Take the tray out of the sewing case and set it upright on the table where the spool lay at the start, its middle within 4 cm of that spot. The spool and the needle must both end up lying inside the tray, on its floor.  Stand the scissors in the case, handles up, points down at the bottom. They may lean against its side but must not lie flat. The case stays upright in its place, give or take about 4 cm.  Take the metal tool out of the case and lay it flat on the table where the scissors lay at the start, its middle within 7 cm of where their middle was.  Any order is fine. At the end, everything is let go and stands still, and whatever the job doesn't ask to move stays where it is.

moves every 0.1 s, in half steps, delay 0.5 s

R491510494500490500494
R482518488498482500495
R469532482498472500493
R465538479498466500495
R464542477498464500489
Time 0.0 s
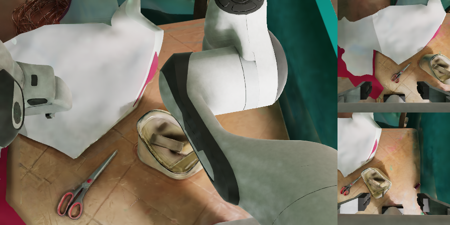C568 R528686338503600500599497516079e546602223 L430687320500600499599501513078e448601207

R463542479498464500500
R461540478498462502490
R461542478498462502493
R461542478498464502490
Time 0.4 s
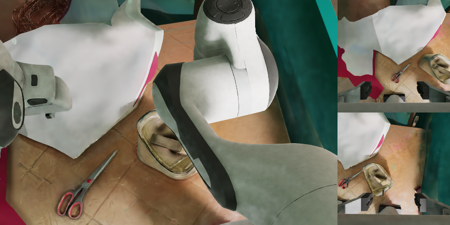C568 R522692334504600499594497535062e548602224 L430687320500600499599501513078e448601207

R461540478500464500500
R461540478498464500490
R462540476498462500494
R463542479498462500489
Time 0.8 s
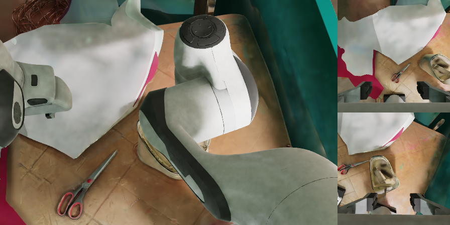C568 R514700329504600498580498560047e551601227 L430687320500600499599501513078e448601207

R461542478498464500500
R464542477498464500490
R462540476498464500495
R464540475498462500489
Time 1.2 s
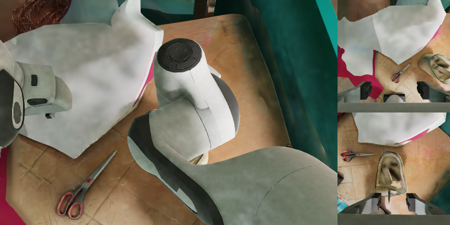C568 R507708324505600498560499580033e552599232 L430687320500600499599501513078e448601207

R462540474496462499500
R464540477498464502494
R464540475498464502500
R465542473498464502500
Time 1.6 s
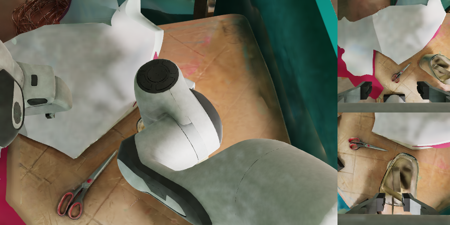C568 R499717318506600498535500594020e550597240 L430687320500600499599501513078e448601207

R465542471498464502500
R465540473498462502500
R465540471497462504500
R465538469499464504500
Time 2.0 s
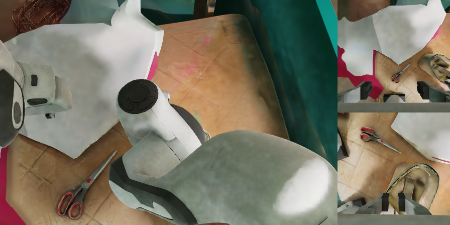C568 R491725313506600498508502600014e545595249 L430687320500600499599501513078e448601207

R467540469499464504500
R470538468499464504500
R473536472499468504500
R481524482499480504500
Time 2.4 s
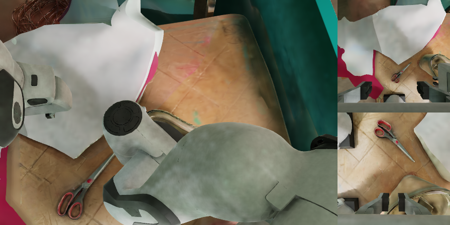C568 R484733306506600498479503598014e538594257 L430687320500600499599501513078e448601207

R486518487499484504500
R487516485502482502500
R487518483502484502500
R489516486502488502500
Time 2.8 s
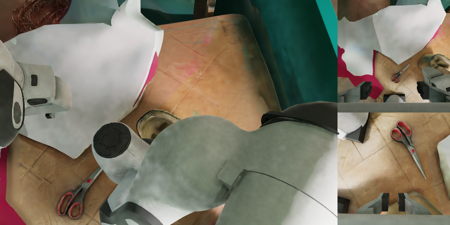C568 R478741299504600499454503589014e529595264 L430687320500600499599501513078e448601207

R491510492500490502500
R492510490500490502500
R491510492500490502500
R492512490502490502500
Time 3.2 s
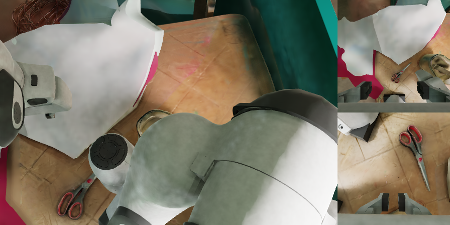C568 R476744296502600500443501582014e524597267 L430687320500600499599501513078e448601207

R493510493502492502500
R496506497
hold
hold
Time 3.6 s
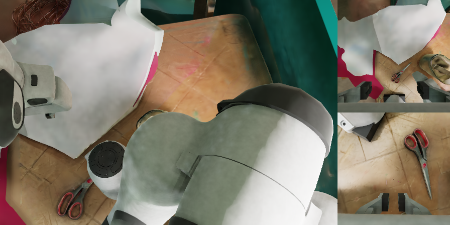C568 R474746294500600500437500578014e521598269 L430687320500600499599501513078e448601207

hold
R504514499498498500500
R511528498498496498500
R517546495
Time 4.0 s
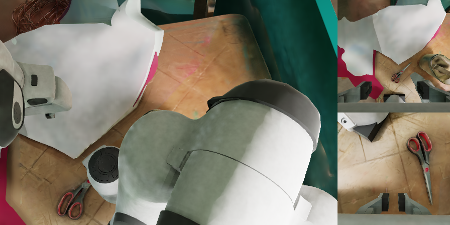C568 R473747293499600501435499576014e518598270 L430687320500600499599501513078e448601207

R517550495502498500500
R511536494
R507528495
R507522495
R507526495
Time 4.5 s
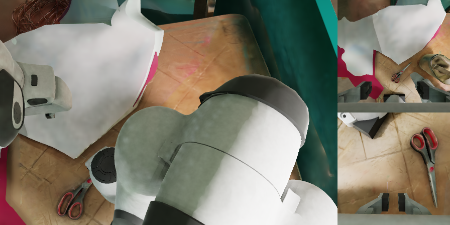C568 R476752293501600500433501575014e514601273 L430687320500600499599501513078e448601207

R505522495
R502516498
R505514497
R505514497
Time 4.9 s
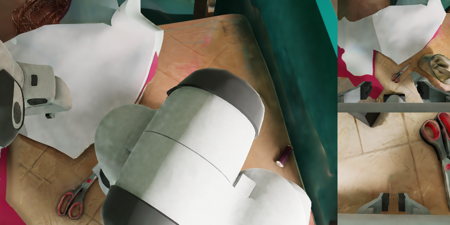C568 R478758292500600500433500574014e505605277 L430687320500600499599501513078e448601207

R502510498
R498508500
R498508502
R498510500
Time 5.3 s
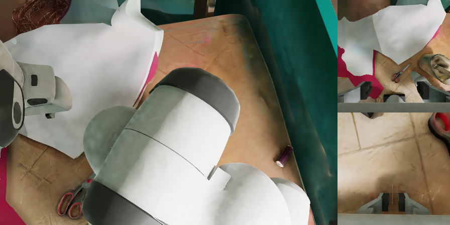C568 R480762291500600500433500574014e500609279 L430687320500600499599501513078e448601207

R500508500
R500500500
hold
hold
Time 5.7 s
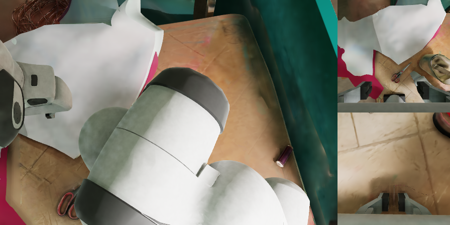C568 R480764291500600500433500574014e497611280 L430687320500600499599501513078e448601207

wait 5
R498500500500500500485
R498500500500500500485
hold
R502504498
hold
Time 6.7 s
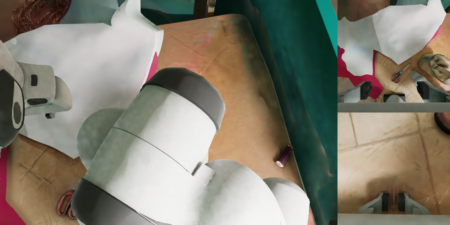C568 R480764291500600500433500574014e497611280 L430687320500600499599501513078e448601207

R491484504
R482464509
R475450513
R479450512
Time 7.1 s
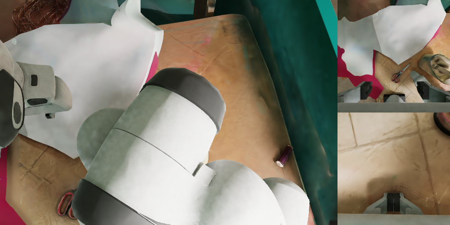C568 R480764291500600500433500574001e498610280 L430687320500600499599501513078e448601207

R493476505
R500492500
hold
hold
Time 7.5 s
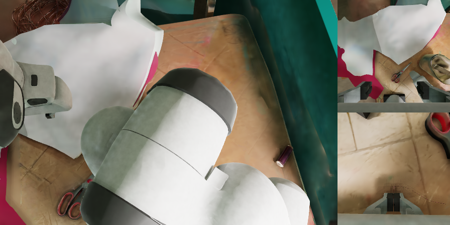C568 R476759292500600501433499574001e502607278 L430687320500600499599501513078e448601207

hold
hold
R503490507500508500499
R504480513500518500499
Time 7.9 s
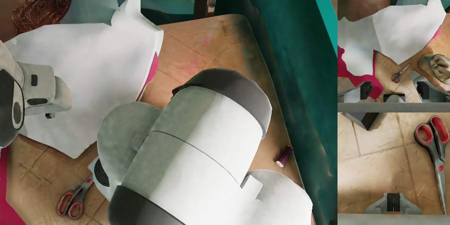C568 R475756293500600500433500574001e508604276 L430687320500600499599501513078e448601207

R508468520500528500499
R510464520500536500499
R510462520500538500499
R508462520500538500499
R508462522500538498499
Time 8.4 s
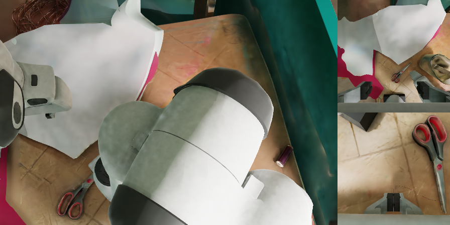C568 R476754295500600501438499579001e511602275 L430687320500600499599501513078e448601207

R510464522500538498499
R512464525500538500499
R512462525500538500499
R514462523500538500499
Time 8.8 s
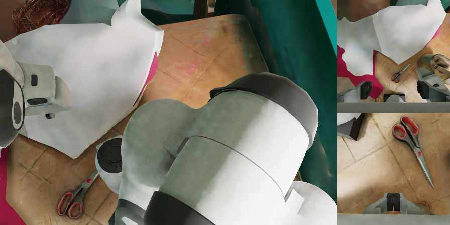C568 R477747299500600501462499593001e520598271 L430687320500600499599501513078e448601207

R512460525500536500499
R513462527500536500499
R513462527500538500499
R515464527500538500499
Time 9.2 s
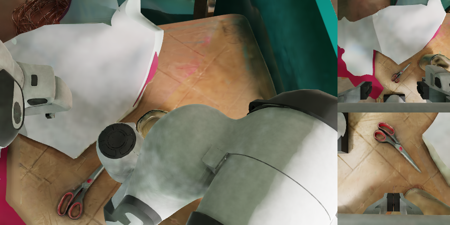C568 R479739305500600501491499600001e529596265 L430687320500600499599501513078e448601207

R515466527500538500499
R515470529498538500499
R513472529498538500499
R515478529500538500499
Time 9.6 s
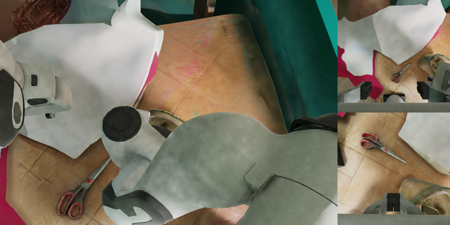C568 R482732310500600502519498598001e537594259 L430687320500600499599501513078e448601207

R515482529500538500499
R517490530500538500499
R516492532500538500499
R516500532500538500499
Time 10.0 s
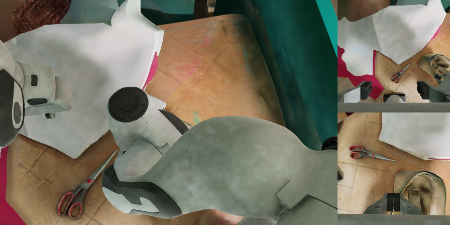C568 R485725317500600501547499588001e542594255 L430687320500600499599501513078e448601207

R514506531498536500499
R513510529498536500499
R511514529500538500499
R510518524500538500499
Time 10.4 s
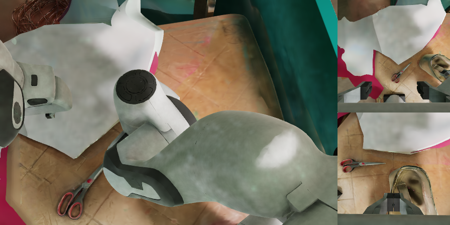C568 R489723323500600502571498571001e542594254 L430687320500600499599501513078e448601207

R510522522500538500499
R507526516500536500499
R504528511500534502499
R499536504500520500499
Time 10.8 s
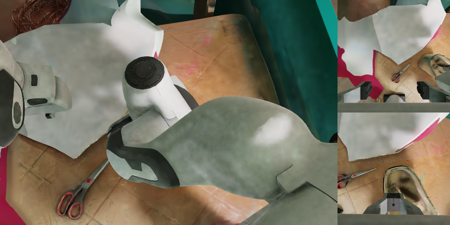C568 R492724330501600501588499548001e539594258 L430687320500600499599501513078e448601207

R497536504
R498534502
R499524504
R500518502
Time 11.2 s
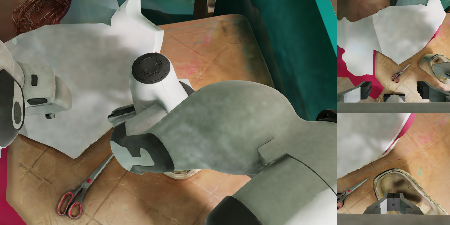C568 R494730333501600501597499522001e535595265 L430687320500600499599501513078e448601207

R500514502
R500514502
R500516502
R500516502
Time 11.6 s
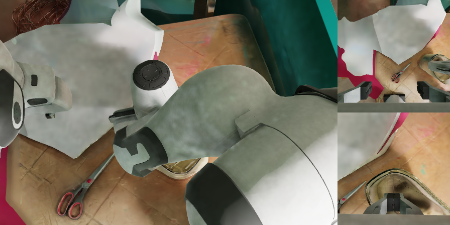C568 R494736333501600501598499520001e531596272 L430687320500600499599501513078e448601207

R500514502
R499506504
hold
hold
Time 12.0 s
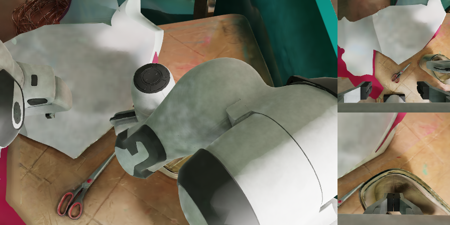C568 R494739333501600501598499520001e529597275 L430687320500600499599501513078e448601207

hold
hold
R502500500500500500514
R500500500500500500509
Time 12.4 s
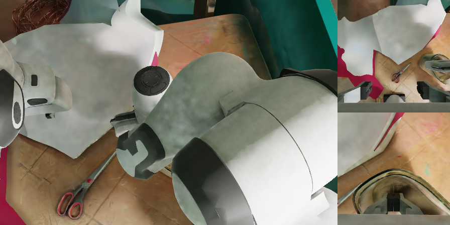C568 R494741333501600501598499520001e528598278 L430687320500600499599501513078e448601207

R500500500500500500508
hold
hold
hold
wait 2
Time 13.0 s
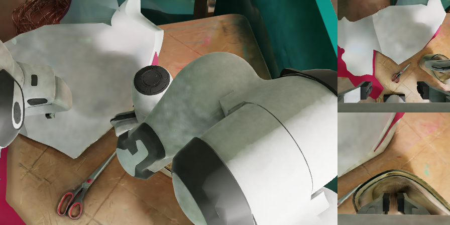C568 R494741333501600501598499520011e528598278 L430687320500600499599501513078e448601207

R500474500
R500446500
R517428497496494497500
R534432490495490493500
R556460493494488491508
R568478495492484488508
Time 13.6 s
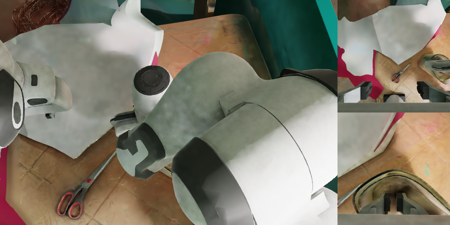C568 R494740333501600501598499520009e530597274 L430687320500600499599501513078e448601207

R573490492490482488513
R571488493490482488508
R569486493490482488513
R571490493490484488509
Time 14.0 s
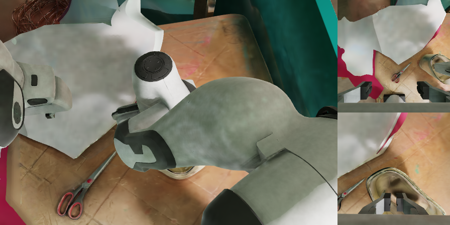C568 R500727333505600498597495526011e536595262 L430687320500600499599501513078e448601207

R571496493488484488514
R571498491488482489509
R569504491485480491515
R571506491485480491510
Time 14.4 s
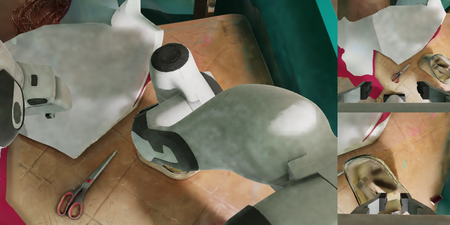C568 R514725332515598492591489539024e540594257 L430687320500600499599501513078e448601207

R567516489483482491517
R565522490481482492511
R563530492479482492518
R562532496481480492511
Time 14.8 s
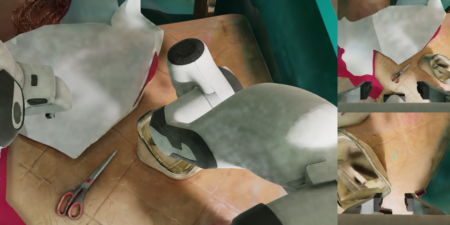C568 R529725330525596485584486552040e542594256 L430687320500600499599501513078e448601207

R560534493482480490518
R558536493482480490511
R560534495482480488508
R560534495482480488500
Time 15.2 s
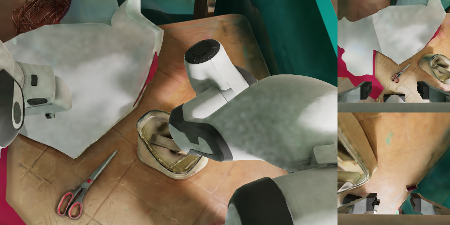C568 R543730328534591476576489564060e542595262 L430687320500600499599501513078e448601207

R562532496482480486500
R556528496484482487500
R536518501489488492500
R529514499493492495500
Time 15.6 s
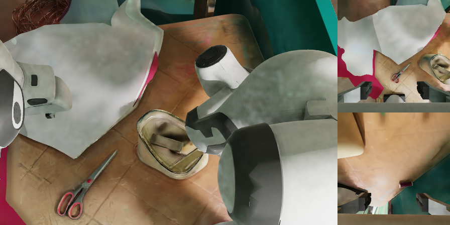C568 R555737326544584469564494576076e541596274 L430687320500600499599501513078e448601207

R527512499493492493500
R529514497493492493500
R522512500497492495500
R516508499497494495500
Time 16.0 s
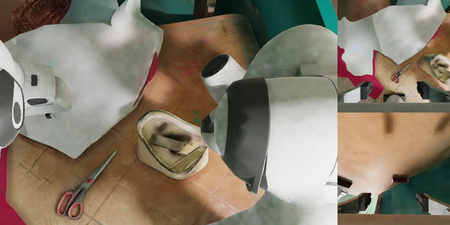C568 R566743325555576466554498584076e541599285 L430687320500600499599501513078e448601207

R515508499
R512508500496498497500
R514506503498496498500
R513506498498496498500
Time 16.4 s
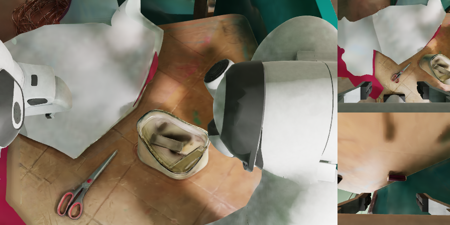C568 R572745325561572467549499587076e542601290 L430687320500600499599501513078e448601207

R511506498498498498500
R504506499
R502502502
hold
